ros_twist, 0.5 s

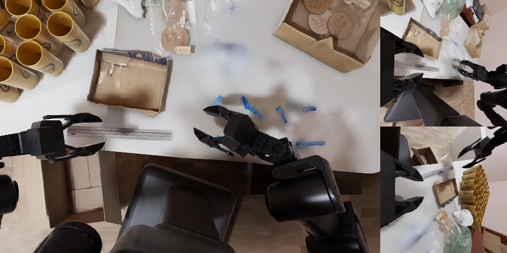R 321 76 120, 8 74 -67, 99 -15 -4, 49. L 208 311 147, 36 -62 -70, -90 -44 -7, 49. Camera 265 124 851, 5 -3 -100, 33 -94 4

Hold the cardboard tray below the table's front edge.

right_twist: {linear: {x: -0.021, y: 0.232, z: -0.052}, angular: {x: -0.17, y: 0.15, z: 0.46}}
right_gripper: {position: 0.035}
left_twist: {linear: {x: -0.021, y: 0.002, z: -0.078}, angular: {x: 0.15, y: 0.15, z: -0.27}}
left_gripper: {position: 0.044}
